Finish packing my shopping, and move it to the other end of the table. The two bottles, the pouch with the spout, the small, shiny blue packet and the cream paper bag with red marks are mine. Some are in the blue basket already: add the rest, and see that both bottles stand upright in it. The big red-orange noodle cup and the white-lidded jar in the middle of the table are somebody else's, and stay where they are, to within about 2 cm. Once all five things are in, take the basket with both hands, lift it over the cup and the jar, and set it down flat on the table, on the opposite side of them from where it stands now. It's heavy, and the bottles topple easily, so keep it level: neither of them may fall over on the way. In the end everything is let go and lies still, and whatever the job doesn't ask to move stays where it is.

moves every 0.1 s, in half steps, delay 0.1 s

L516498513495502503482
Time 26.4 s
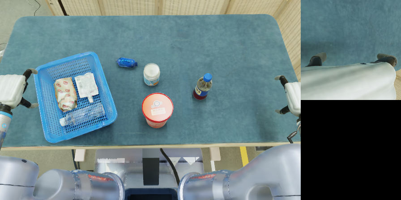C564 R621665334488589545494454589104e627592257 L405664340539582542502453588101e387591263

L535496527488504508482
L553490538489504505494
L558490542491504504500
L561494543492504503500
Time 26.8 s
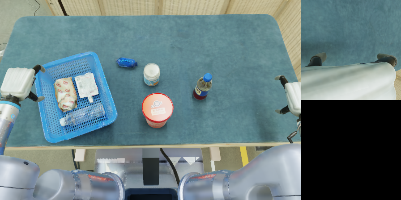C564 R621665334488589545494454589104e627592257 L412663346535587536506460591085e388587267

L560496544492504503500
L561498543491504501500
L564500543491504501500
L564502543492504503500
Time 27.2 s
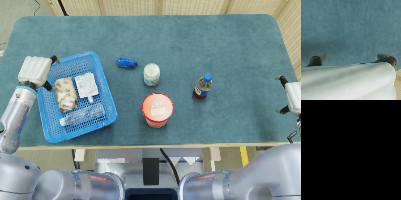C564 R621665334488589545494454589104e627592257 L423663355532590530509466593085e390586276

L566504542494504502500
L566506542494504502500
L563508542492504503500
L563510542492504503500
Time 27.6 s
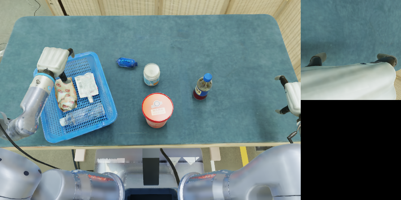C564 R621665334488589545494454589104e627592257 L434664363529593525512471595085e395587286

L561510543492504503500
L563512542492504503500
L561512543493504505500
L561514543492504506500
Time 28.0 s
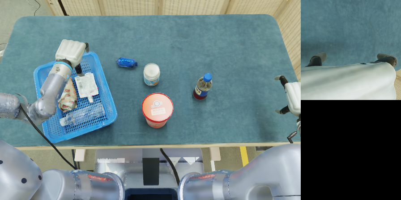C564 R621665334488589545494454589104e627592257 L445666372526595519515477596085e403588297

L561516543491504504500
L561516543492504503500
L560518541492504506500
L559520539492504506500
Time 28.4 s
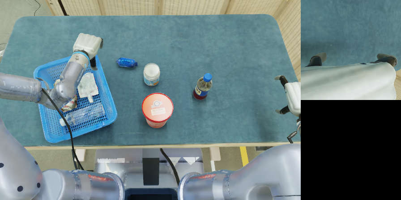C564 R621665334488589545494454589104e627592257 L456670381522597512518484597085e413589306

L560522541493504505500
L557526541492504506500
L558528538492504506500
L555530537492502506500
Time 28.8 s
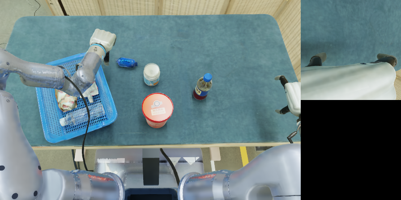C564 R621665334488589545494454589104e627592257 L467675389517598506521490597085e426590313

L551536535492502506500
L534522520
L524524513497502502500
L517532515
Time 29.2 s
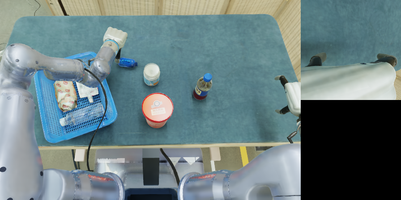C564 R621665334488589545494454589104e627592257 L476680395514599502522495597085e437594316

L522534511497502502500
L516524506
L508520504
L503522501
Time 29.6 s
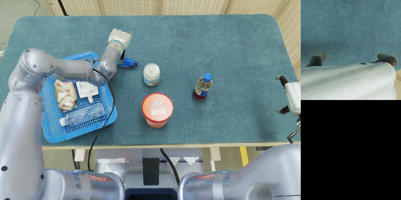C564 R621665334488589545494454589104e627592257 L479685397513599501523496597085e442598316

L502522499
L501520497
L499518498
L499518498
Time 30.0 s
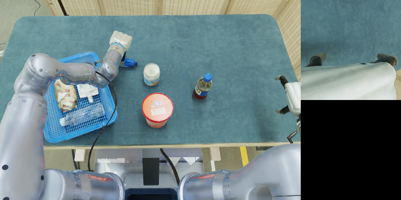C564 R621665334488589545494454589104e627592257 L479689398513599501523496597085e443601316

L499518498
L499514498
L501508497
hold
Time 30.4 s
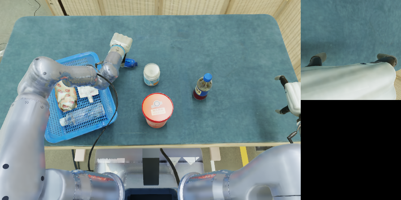C564 R621665334488589545494454589104e627592257 L479691398513599501523497597085e444604315

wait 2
L499522498
L499542498
L499556496
L501558497
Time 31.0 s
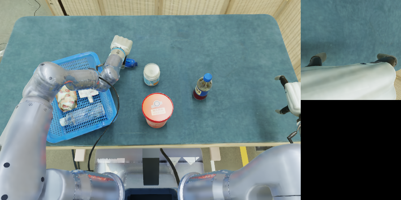C564 R621665334488589545494454589104e627592257 L479696398513599501523496597085e446608314

L499548498
L498540497
L497522499498500501460
L499510498498502501460
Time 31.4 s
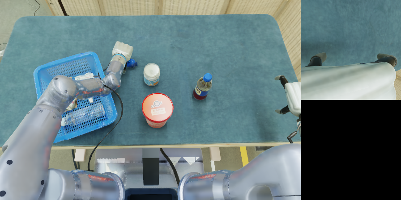C564 R621665334488589545494454589104e627592257 L479705398513599500523497597071e451616311

L502502499500500500460
L501502497498500501460
L501502497500500500477
L502500499500500500477
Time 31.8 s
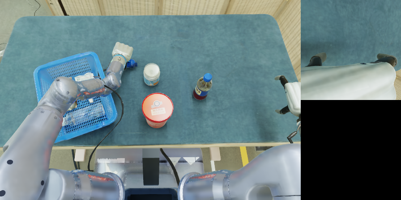C564 R621665334488589545494454589104e627592257 L479705397513599500523497597029e451616310

L499500498500500500477
L500488500
L498474501
L498456504
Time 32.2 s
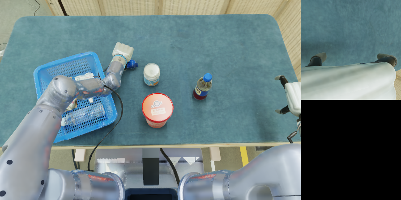C564 R621665334488589545494454589104e627592257 L479704397513599499523498597029e450615311

L498446504
L501448504
L501452504
L501472504
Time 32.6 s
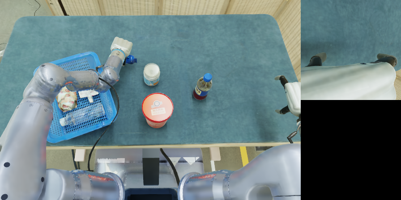C564 R621665334488589545494454589104e627592257 L479696397512599499523498597029e445607314

L502488503
L501496502
L501496502
L502496503
L502496503
L501496502
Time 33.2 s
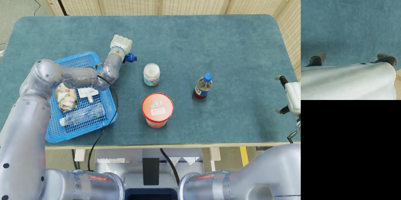C564 R621665334488589545494454589104e627592257 L479693397513599500523497597029e444605315

hold
hold
hold
L491476497500508500490
L483452493500514500490
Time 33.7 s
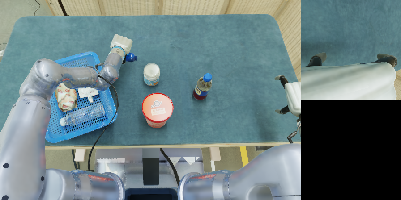C564 R621665334488589545494454589104e627592257 L479692397513599500524497597029e443603315

L465444488501518502490
L458448478499522503490
L453454471498522501490
L452454473500520500490
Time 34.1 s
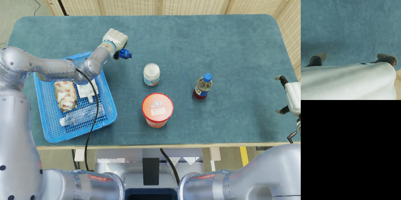C564 R621665334488589545494454589104e627592257 L473681394512599498537497593029e430593314

L448458470500518500490
L444462468498516501490
L440472466498514501490
L439478465500512500490
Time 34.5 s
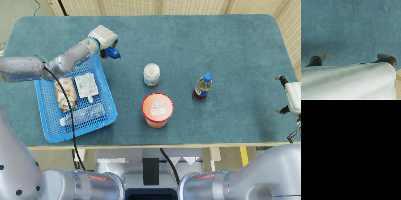C564 R621665334488589545494454589104e627592257 L464673388512599497549497587029e414586307

L437490461498508501490
L435496462498506501490
L437502461
L435508460
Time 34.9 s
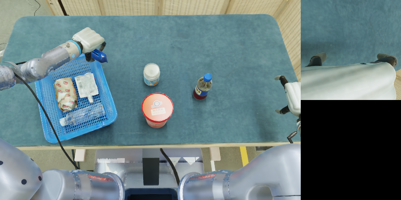C564 R621665334488589545494454589104e627592257 L451670381511599496555497584029e401588295

L440516459497502499490
L443522459e466590405
L440532459499502498490
L441536461500504500490e503610410
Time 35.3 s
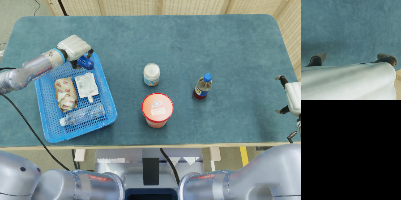C564 R621665334488589545494454589104e627592257 L439672374510599496557497582029e394600279

L452544458495500493490e515582434
L458544464494502492490
L463550467497506495490
L471548472497504495490
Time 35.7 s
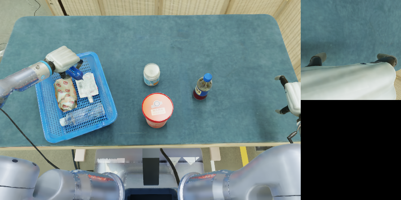C564 R621665334488589545494454589104e627592257 L428680367508600496561498580029e396617266

L485536479495502493490
L491532487
L494532492501502497490
L499530491
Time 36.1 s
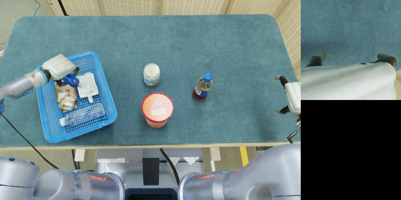C564 R621665334488589545494454589104e627592257 L424688364510599495562498578029e400623264

L503524493
L502518496
L503514498
L503514498
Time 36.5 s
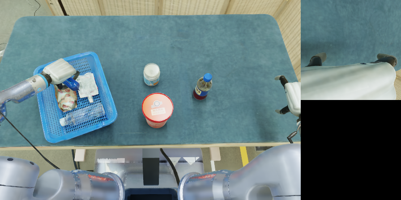C564 R621665334488589545494454589104e627592257 L423692363510599495562497578029e402626264

L503516498
L504516499499502498490
L506514498
L506506498499500498540
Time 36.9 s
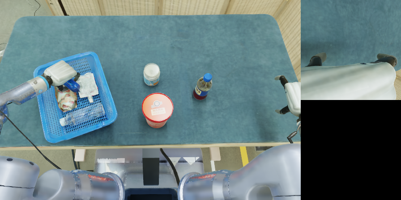C564 R621665334488589545494454589104e627592257 L423695363510599495563497578029e404627265

L504502499499500498540
L504502499500502500534
L503502498500502500514
L503500498499500498507
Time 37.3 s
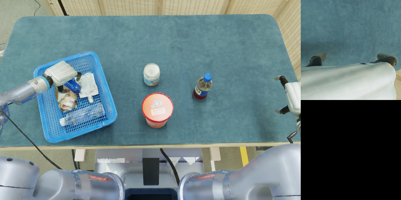C564 R621665334488589545494454589104e627592257 L423696363510599495563497577061e404628266

hold
hold
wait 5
L500474500
L500448500
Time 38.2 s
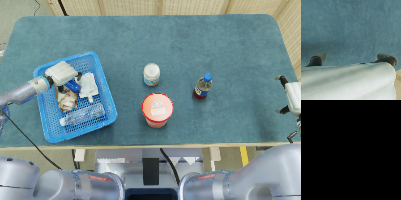C564 R621665334488589545494454589104e627592257 L424695363512599494563497578063e403627265

L493426493507494503491
L490420482509488503491
L487440468513480505500
L486462459519472506500
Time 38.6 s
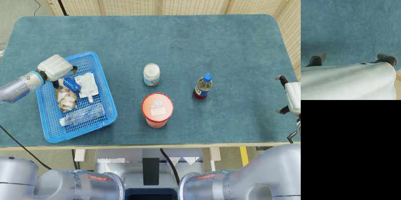C564 R621665334488589545494454589104e627592257 L423681360513599499557494582062e398621256

L490484451517468507500
L493490451517466507500
L493494451515466514500
L487498450511466516500
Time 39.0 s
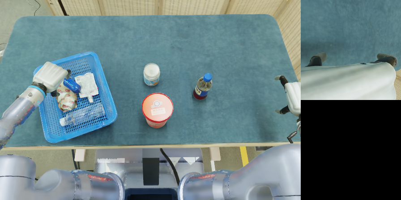C564 R621665334488589545494454589104e627592257 L422677351506599513538486591062e396616242

L487506446504462517500
L496510449501462512500
L505512455500464510500
L504516456498464511500
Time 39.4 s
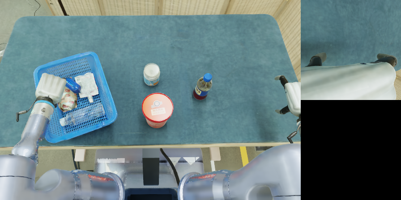C564 R621665334488589545494454589104e627592257 L419678341488598516516486598062e396616242

L504520456495464511500
L503520459492462510500
L504522461491464508500e568572524
L507524464491466508500e564560533
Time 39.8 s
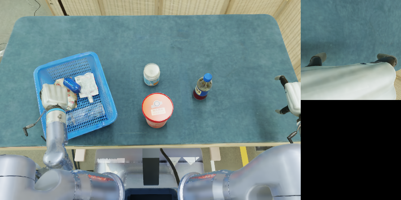C564 R621665334488589545494454589104e627592257 L418682332474596506492491599062e408631242

L504514478495480506500
L506514484495484503500
L499514481493480507500
L502516482492480506500e525520543
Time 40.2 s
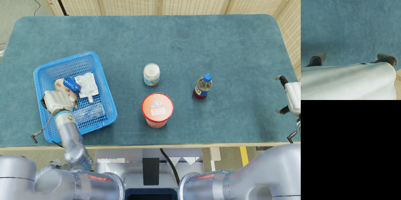C564 R621665334488589545494454589104e627592257 L419686326469595496476496597062e417639246

L501510487495488503500e506506547
L501508494497494502500
L499510496497494502500
L501514494498494501500
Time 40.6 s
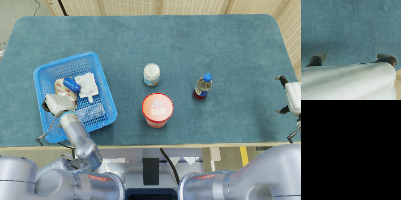C564 R621665334488589545494454589104e627592257 L419688324467594490468499595062e420642253

L501514494498494501500e495498535
L498512494497494502500e492496542
L496504498
hold
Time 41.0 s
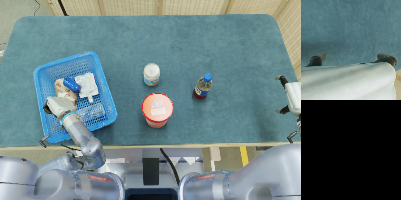C564 R621665334488589545494454589104e627592257 L419691323467594487465500594062e421642257

Le497498509
Le497498509
hold
hold
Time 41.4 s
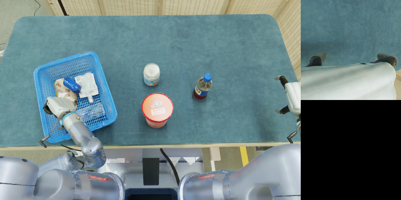C564 R621665334488589545494454589104e627592257 L419691323467594487464500593062e420642258

hold
L501516502
L501532502
L503540501
L503542501e501498526
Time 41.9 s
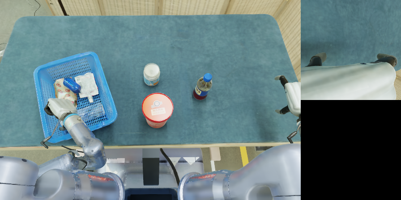C564 R621665334488589545494454589104e627592257 L419695323467594487464500593062e421642259

L502538499e498496533
L497528502
L498514501499500503460
L503506501500500500460
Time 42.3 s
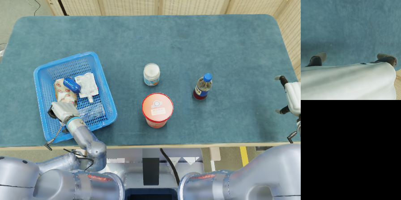C564 R621665334488589545494454589104e627592257 L418702323467593487464500593047e421642262

L506502501500502500471
L504500502500502500476
L504500502499500498476
L503500501501500497476
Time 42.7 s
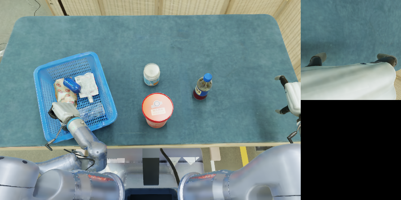C564 R621665334488589545494454589104e627592257 L419702323466593487464500593030e422642262

L502494506503504498490
L498490508505506497490
L496482512507508493490e465478512
L494476512509510492490e456472514
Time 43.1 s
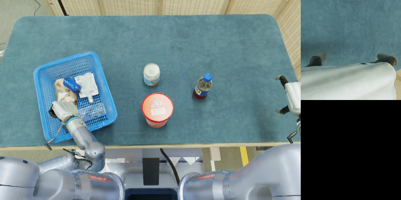C564 R621665334488589545494454589104e627592257 L419701324469595490467499594030e419640262

L492468513513512486490
L490464514516512481490
L488460511517514476490
L487456506519516472490
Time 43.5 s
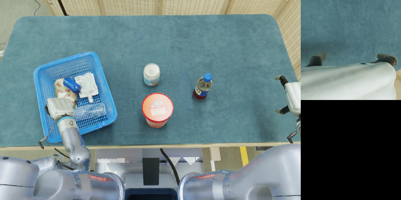C564 R621665334488589545494454589104e627592257 L419696327482598502475493597030e408633261

L484458501517514476490
L484464499514512478490
L489464498516514477490
L488460496517516479490
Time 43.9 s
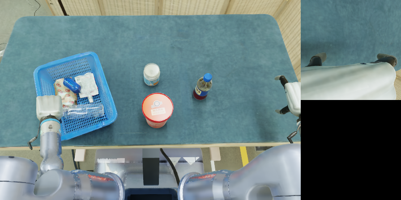C564 R621665334488589545494454589104e627592257 L418688328504599516482485597029e396619254

L487456492515518487490
L486452490517522493490
L492454491515520511490
L489460491512516531490
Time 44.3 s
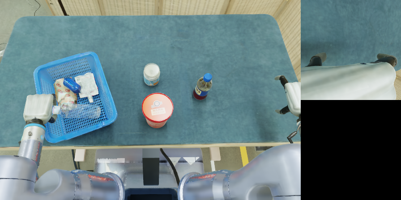C564 R621665334488589545494454589104e627592257 L418679326516595526494475597028e390606248

L501466497511514529490
L500470500509514530490e497496507
L504474502507514527490e497496509
L505478504507516527490
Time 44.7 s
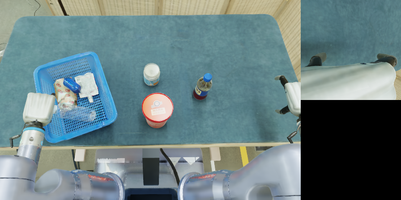C564 R621665334488589545494454589104e627592257 L418674325498595531512470594028e390604247

L505480504507518527490
L503482505506520530490
L503484505506520530490
L507488503504520527490
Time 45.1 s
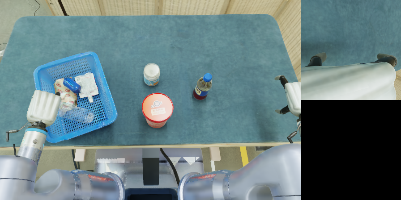C564 R621665334488589545494454589104e627592257 L420670326484592536532470590028e389602249

L507490503503520525490
L507490503501520526490
L507490500501522526490
L509490499500522524490
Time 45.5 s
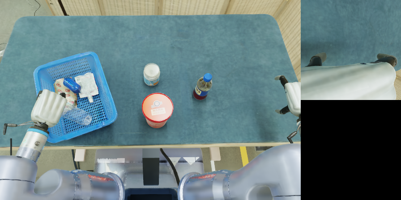C564 R621665334488589545494454589104e627592257 L422667327474587542550476583028e388599251

L509490496498522528490
L514490495496524529490
L513492494497520524490
L510494493496516519490
